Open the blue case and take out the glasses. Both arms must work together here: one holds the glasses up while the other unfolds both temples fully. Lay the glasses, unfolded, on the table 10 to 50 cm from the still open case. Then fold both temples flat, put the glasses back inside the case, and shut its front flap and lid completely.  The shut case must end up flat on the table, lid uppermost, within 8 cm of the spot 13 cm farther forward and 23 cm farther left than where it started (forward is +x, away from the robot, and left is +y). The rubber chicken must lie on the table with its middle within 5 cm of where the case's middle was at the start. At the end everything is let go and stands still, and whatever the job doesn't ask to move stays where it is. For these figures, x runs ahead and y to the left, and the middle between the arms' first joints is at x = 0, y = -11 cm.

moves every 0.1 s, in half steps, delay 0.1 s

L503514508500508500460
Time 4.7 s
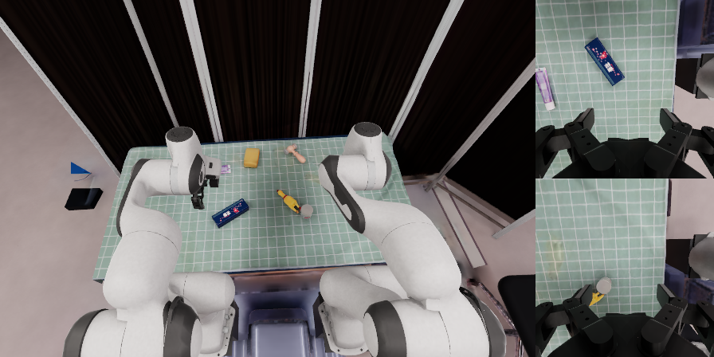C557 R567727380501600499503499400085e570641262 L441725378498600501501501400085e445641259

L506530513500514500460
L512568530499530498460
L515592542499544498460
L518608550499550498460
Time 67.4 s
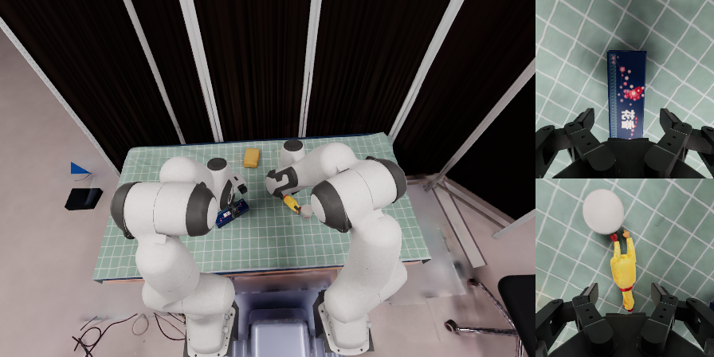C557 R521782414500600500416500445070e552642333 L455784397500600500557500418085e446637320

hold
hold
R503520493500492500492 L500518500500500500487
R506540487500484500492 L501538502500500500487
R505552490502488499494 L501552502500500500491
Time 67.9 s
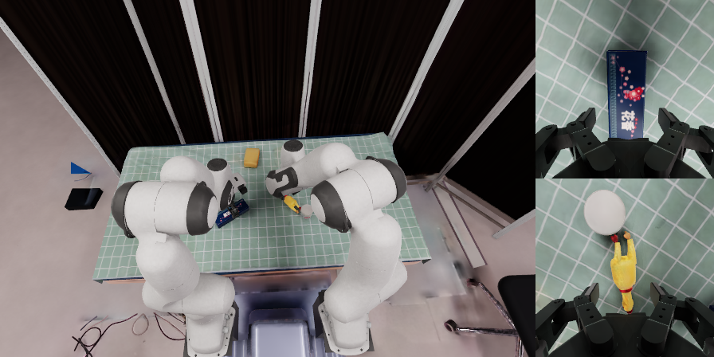C557 R522784413500600499418500442065e551642333 L455786397500600500557500418077e446637322

R501546497 L500550504
R498538504 L499524503
R498538504 L499504503
R498528504 L500494500
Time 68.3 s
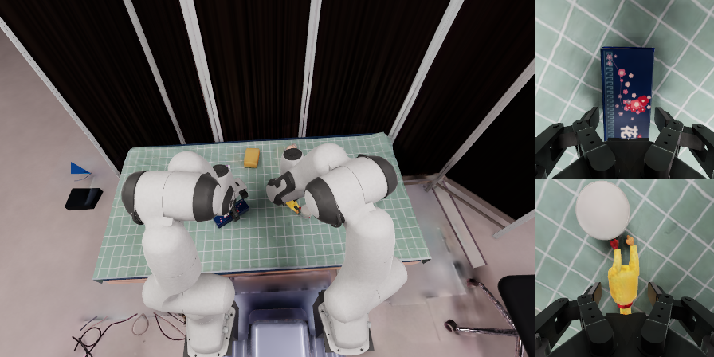C557 R522792412501600500420501439062e549645338 L456795397501600500557500418072e447641330

R498510501 L499496498
R498496501
hold
hold
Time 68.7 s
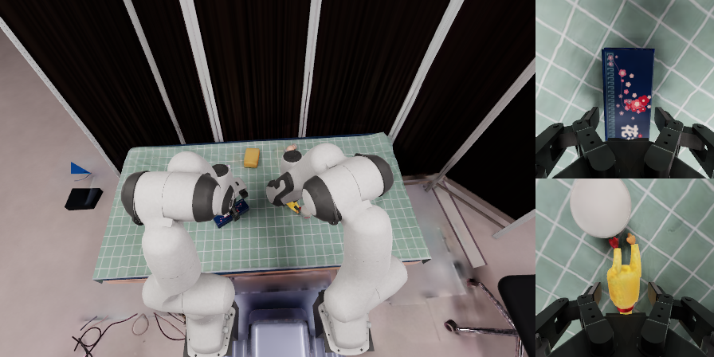C557 R522795413501600500420501439062e548647340 L456794397500600500557500418072e447641330

hold
hold
hold
hold
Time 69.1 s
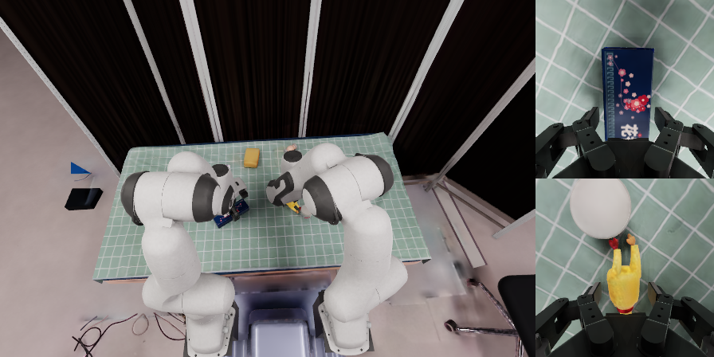C557 R522795413501600500420501439062e548647340 L456794397500600500557500418072e447641330

R498502501500500500460 L500500500500500500460
R498502501500500500460 L500500500500500500460
R498500501500500500460 L500500500500500500460
R500500500500500500460 L500500500500500500460
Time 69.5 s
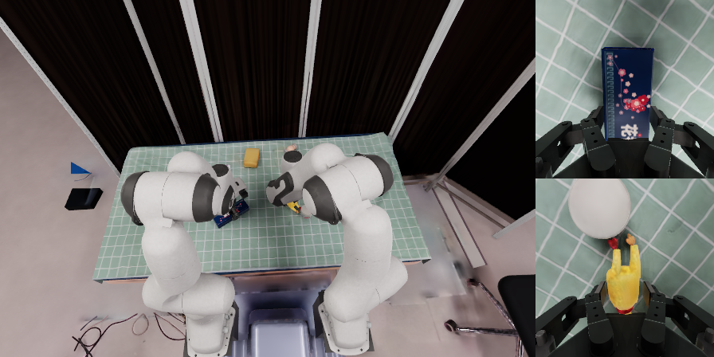C557 R522795413501600500420501439044e548647340 L456794397500600500557500418055e447641330

R500500500498500501461 L500500500500500500460
R500500500498500501470 L501500502500500500460
R500500500500500500471 L501500502500500500460
R500500500500500500471
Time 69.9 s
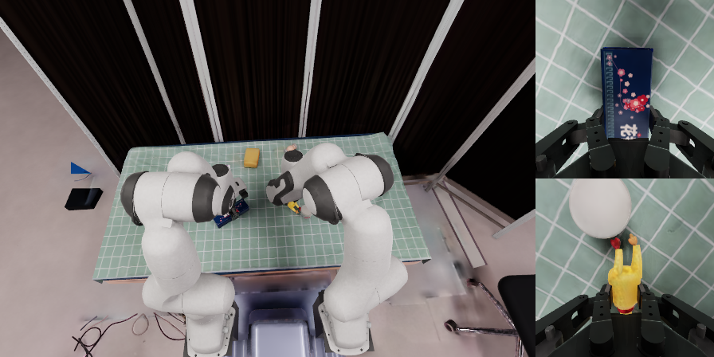C557 R522795413500600500420500439029e548647340 L456794397500600500557500418050e447641329

hold
R494474502 L500492500
R487448506 L500482500
R478430507 L500456500
R476434503 L499436498
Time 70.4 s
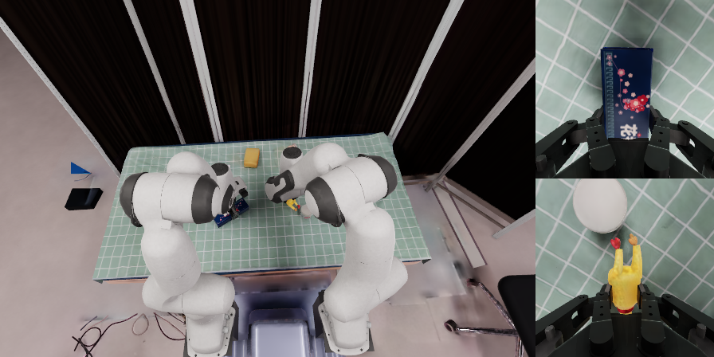C557 R520788414500600500420500439029e549645337 L456792397500600500557500418050e447640327

R465454496 L488436503
R450462492 L477448508
R425478479 L446472523
R411490471 L424484534
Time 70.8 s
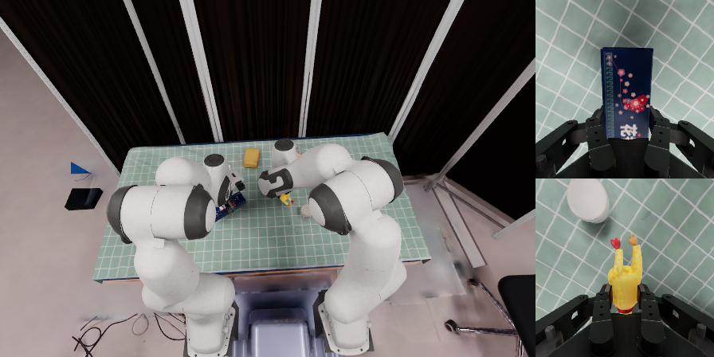C557 R511779413500600500420500439029e549642332 L452780399500600500557500418050e445636318

R404500469 L408496542
R406500472 L408502545
R408500475 L410504545
R407498474 L408500545
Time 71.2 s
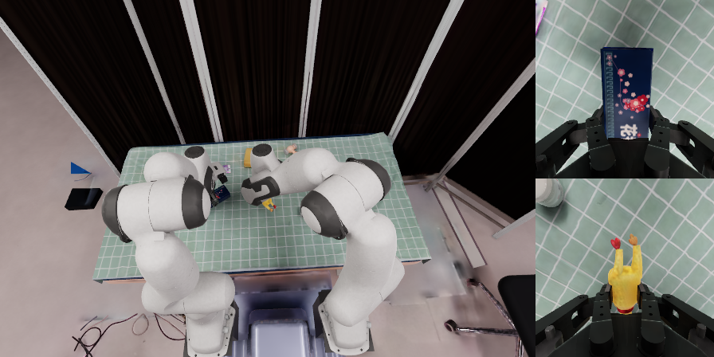C557 R491779406500600500421500439029e544643331 L433779407500600500557500418050e441638322

R405500473 L408500545
R406500472 L409500546
R406500472 L409500546
R407500474 L409500546
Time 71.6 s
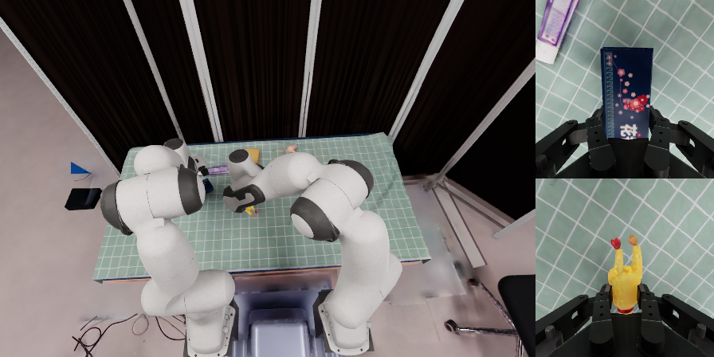C557 R472779400500600500421500439029e537646331 L413779416500600500557500418050e437641330

R425510479 L418508543
R444522486 L428516539
R473542496 L457532525
R484548501 L476542515
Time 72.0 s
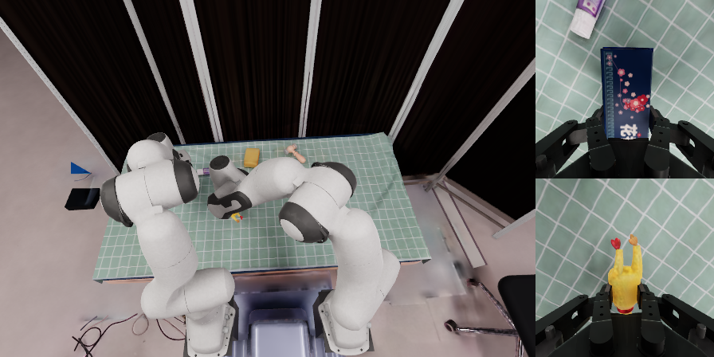C557 R457782395500600499420500439029e530651333 L396781424500600500557500418050e431646338

R496552500 L496554505
R497550502 L502558506
R497534502 L502542503
R498520504e482512497 L500522504
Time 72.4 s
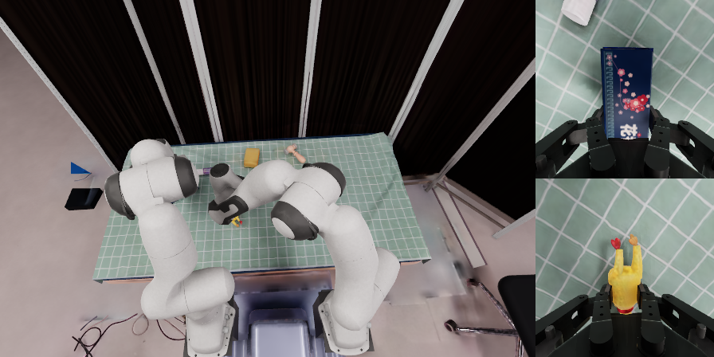C557 R457793395500600499420500439029e525656336 L394792425500600499557499418050e429651345

R499504503e487504491 L500504504
R498502501 L501504502
L503504501
L504504502
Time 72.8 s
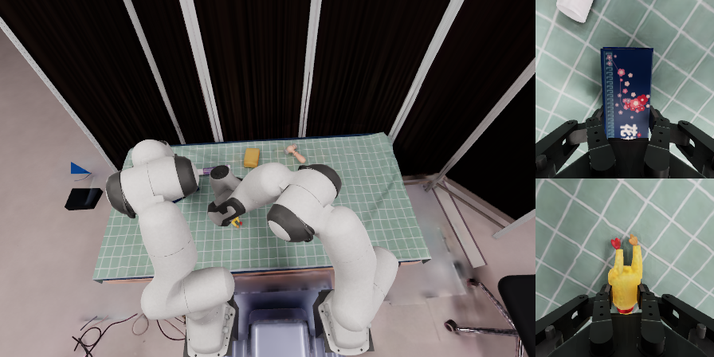C557 R456795395500600500420500439029e523657335 L394794425500600499557499418050e429653346

hold
hold
hold
hold
hold
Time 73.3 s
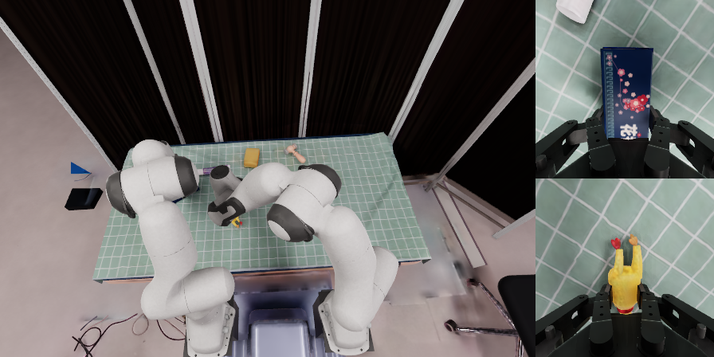C557 R456795395500600500420500439029e523657336 L394794425500600499557499418050e429653346

hold
hold
R500500500500500500531 L500500500500500500521
R500500500500500500531 L500500500500500500521
R500500500500500500531 L500500500500500500521
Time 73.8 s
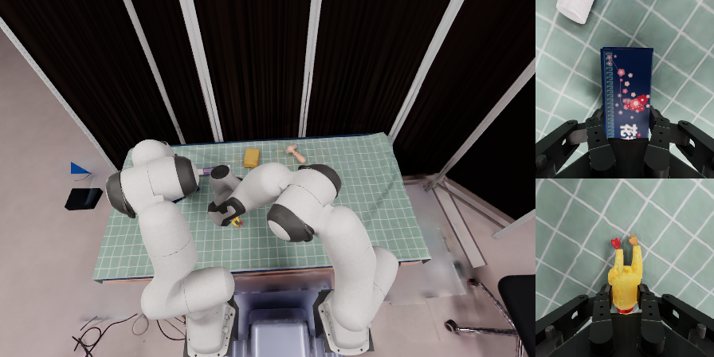C557 R456795395500600500420500439029e523657336 L395794425500600500557500418050e429653346

R500500500500500500523 L500500500500500500515
R500500500500500500513 L497498499500500500506
hold
hold
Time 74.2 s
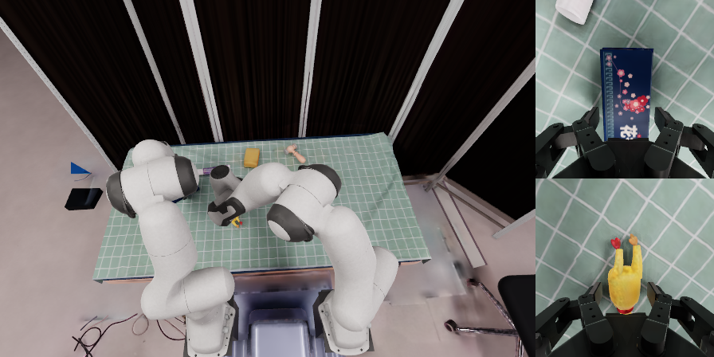C557 R456795395500600500420500439060e523657336 L395794425500600500557500418072e429653346

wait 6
R500494500 L500494500
R500488500 L500488500
R501462497 L500462500
R502440496 L501442497
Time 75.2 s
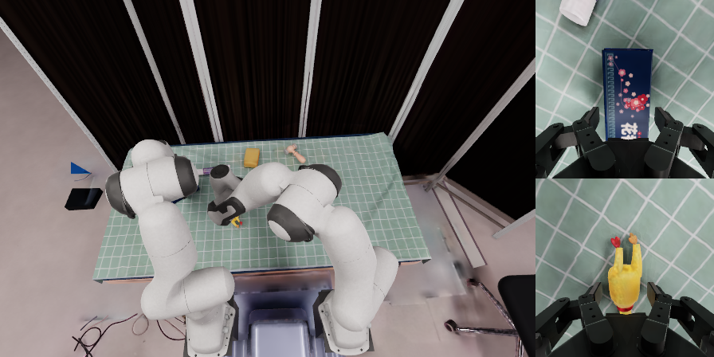C557 R456793395500600500420500439060e524656335 L395792425501600500557500418072e429652345

R502414496 L501416497
R505406497 L498408497
R505416497 L498418497
R506428498 L498430497
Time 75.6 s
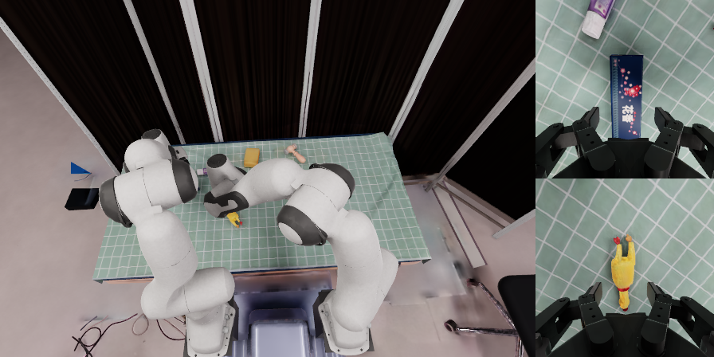C557 R456776395499600499420499439060e530650330 L395775425501600500557500418072e431645336

R504456500 L499458498
R503472501 L498474501
R502490499 L496492500
R502496499 L496498500
